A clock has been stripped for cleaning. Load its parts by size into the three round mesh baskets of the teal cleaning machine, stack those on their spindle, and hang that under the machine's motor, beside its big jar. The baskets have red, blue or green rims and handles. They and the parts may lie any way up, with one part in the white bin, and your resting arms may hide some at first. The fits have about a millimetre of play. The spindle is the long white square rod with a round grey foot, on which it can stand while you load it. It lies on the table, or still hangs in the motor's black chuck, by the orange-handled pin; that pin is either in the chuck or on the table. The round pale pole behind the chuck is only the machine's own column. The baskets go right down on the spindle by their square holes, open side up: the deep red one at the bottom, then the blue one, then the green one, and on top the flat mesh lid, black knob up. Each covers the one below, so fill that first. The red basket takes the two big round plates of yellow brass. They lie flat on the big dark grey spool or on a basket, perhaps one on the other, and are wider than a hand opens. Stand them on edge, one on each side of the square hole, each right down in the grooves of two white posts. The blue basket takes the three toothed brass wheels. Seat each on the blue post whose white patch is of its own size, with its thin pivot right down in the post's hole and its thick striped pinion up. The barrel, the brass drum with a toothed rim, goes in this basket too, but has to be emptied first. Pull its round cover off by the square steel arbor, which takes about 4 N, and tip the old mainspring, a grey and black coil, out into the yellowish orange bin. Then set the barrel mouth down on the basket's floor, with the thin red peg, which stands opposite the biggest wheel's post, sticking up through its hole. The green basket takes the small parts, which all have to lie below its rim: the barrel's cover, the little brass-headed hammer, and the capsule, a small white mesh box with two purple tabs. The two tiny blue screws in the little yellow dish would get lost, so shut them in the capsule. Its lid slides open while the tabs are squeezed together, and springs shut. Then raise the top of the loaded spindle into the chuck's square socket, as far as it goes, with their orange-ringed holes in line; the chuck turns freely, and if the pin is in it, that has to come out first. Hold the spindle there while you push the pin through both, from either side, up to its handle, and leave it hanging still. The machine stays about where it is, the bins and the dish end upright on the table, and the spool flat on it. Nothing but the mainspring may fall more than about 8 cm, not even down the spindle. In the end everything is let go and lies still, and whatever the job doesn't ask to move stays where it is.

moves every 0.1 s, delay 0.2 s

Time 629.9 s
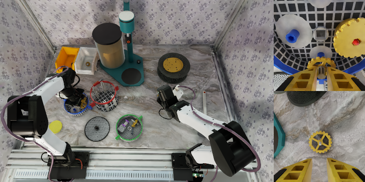C562 R531705349494577563571548448019 L418713343517598496531498595011

L501510499
L501510499
L501510499
L500508499
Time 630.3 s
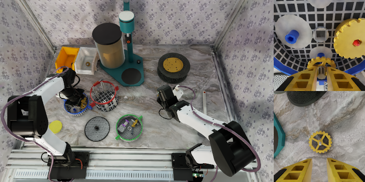C562 R531705349494577563571548448019 L418713343517598496531498595011

L500505499
L501502499
hold
hold
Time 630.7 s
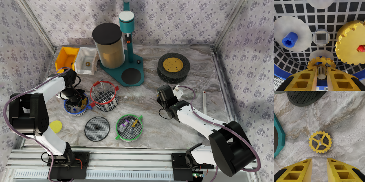C562 R531705349494577563571548448019 L418715343517598495531500595011

L500501499500500500514
L500501499500500500507
L500501499500500500505
hold
hold
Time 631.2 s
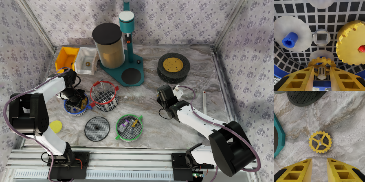C562 R531705349494577563571548448019 L418716343517598494531500595018

hold
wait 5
L500488496499500500512
L499476493498501501512
L493467495499503504507
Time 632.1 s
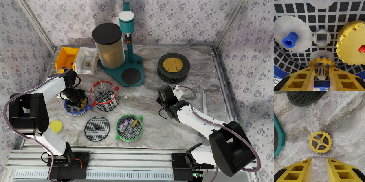C562 R531705349494577563571548448019 L418716343517598494531500595023

L488458500501506507500
L488455518506516509500
L489457530509524510500
L489461550513533512500
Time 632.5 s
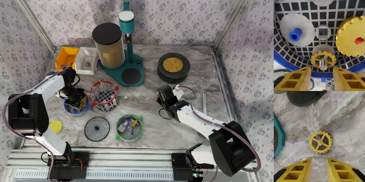C562 R531705349494577563571548448019 L417709344516599494535500594029

L489467562515540514500
L490474578519545517500
L490476588523548519500
L486479593525548519500
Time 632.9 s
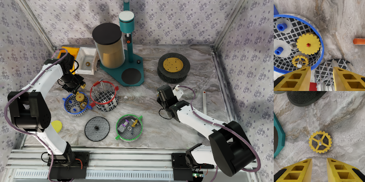C562 R531705349494577563571548448019 L416699364509599508564488576029

L482483596526548520500
L485490592526546517500
L489496588525544515500
L489503575520535512500
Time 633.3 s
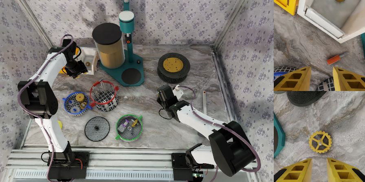C562 R531705349494577563571548448019 L415698390505596526592486536029

L490507566517528510500
L494508545512519507500
L496508531508512504500
L497499521507507502500
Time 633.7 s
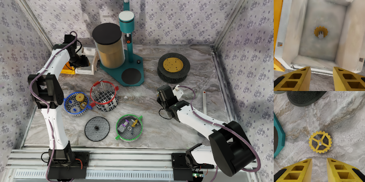C562 R531705349494577563571548448019 L412705407506593535600492506029

L497491519508504501500
L496487518508503501500
L496486518508502500500
L496486517508501500500
